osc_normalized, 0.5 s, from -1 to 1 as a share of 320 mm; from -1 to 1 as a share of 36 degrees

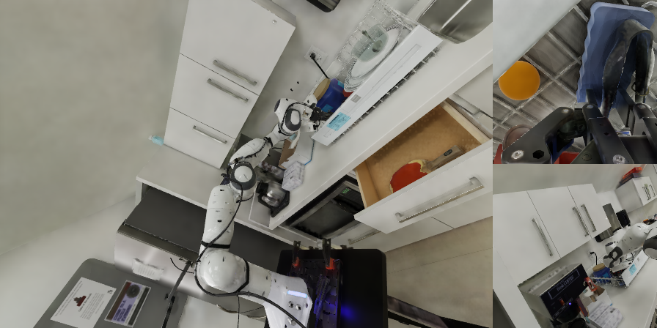R 853 -120 47, 27 -8 -96, 52 85 7, 27. Camera -19 -764 544, 50 85 -16, 30 -34 -89

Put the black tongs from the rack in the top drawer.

[-0.003, 0.001, -0.001, 0.000, 0.000, 0.000, 0.44]
